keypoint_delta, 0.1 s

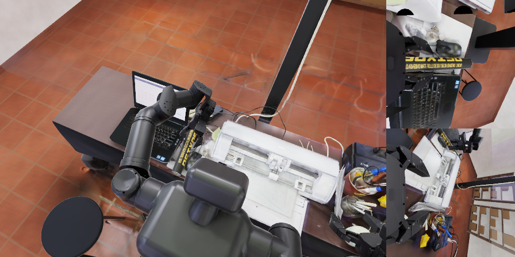R 542 861 183, 2 59 81, 100 -1 -2, 108. L -25 1092 583, -35 90 -27, -91 -26 32, 65. Camera 1135, 0 85 53, 100 0 0

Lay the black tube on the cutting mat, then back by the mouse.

L499506501
